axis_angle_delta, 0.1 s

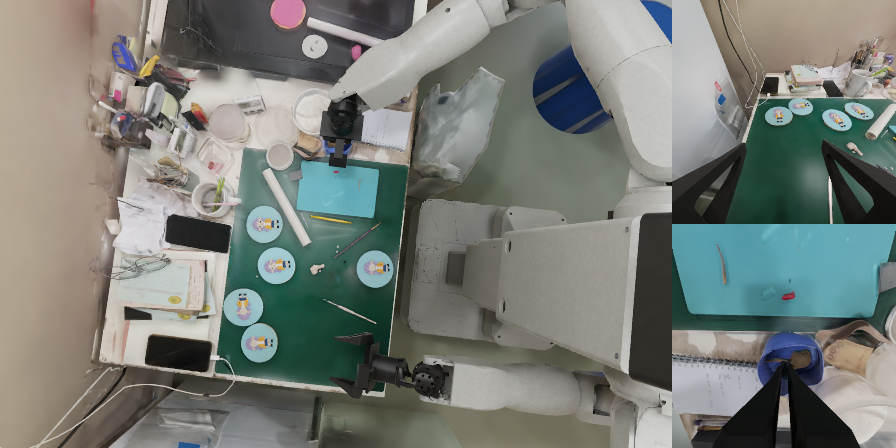R 498 -304 34, 0 14 -99, 100 -1 0, 8. L 452 232 152, 95 -2 -32, -2 -100 1, 89. Camera 483 -13 1214, 0 -6 -100, -99 -11 0

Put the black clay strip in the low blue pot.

right position: -0.1 -0.1 -0.9; rotation: 0.32 0.53 0.78 0.5; gripper: 0.4
